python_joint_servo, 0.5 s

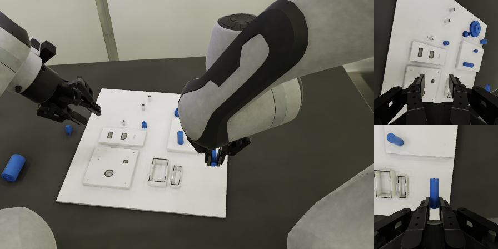R joints 24 -19 -1 -173 7 155 -17, 285 -122 102, 0 6 -100, -19 -98 -6, 14. L joints 14 -1 -15 -148 -55 136 -2, 427 146 136, 4 -57 -82, -1 -82 57, 39. Camera -151 5 702, 67 -10 -74, -15 -99 0
right.servo_j([0.421, -0.330, -0.012, -3.017, 0.130, 2.710, -0.304])
right.gripper.move(0.014)
left.servo_j([0.243, -0.020, -0.267, -2.590, -0.961, 2.372, -0.032])
left.gripper.move(0.039)

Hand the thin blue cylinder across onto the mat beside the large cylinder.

right.servo_j([0.596, -0.344, -0.276, -2.967, 0.381, 2.692, -0.671])
right.gripper.move(0.000)
left.servo_j([0.194, -0.052, -0.292, -2.598, -1.216, 2.275, 0.017])
